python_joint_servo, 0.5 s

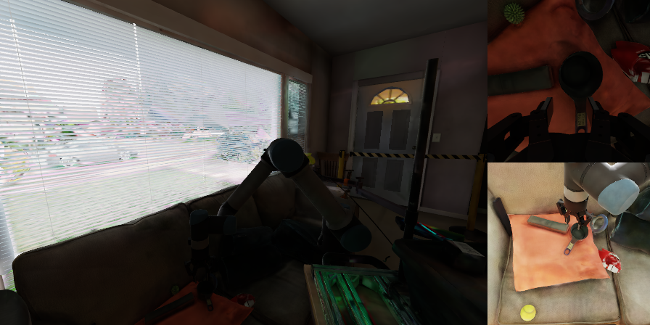R joints -141 -50 100 -141 -89 68, 399 503 262, 0 2 -100, -48 -88 -2, 42. Camera -258 950 905, 65 -74 -17, -75 -66 -1
arm.servo_j([-2.457, -0.870, 1.744, -2.454, -1.557, 1.190])
arm.gripper.move(0.042)

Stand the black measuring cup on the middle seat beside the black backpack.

arm.servo_j([-2.464, -0.802, 1.687, -2.451, -1.572, 1.176])
arm.gripper.move(0.030)
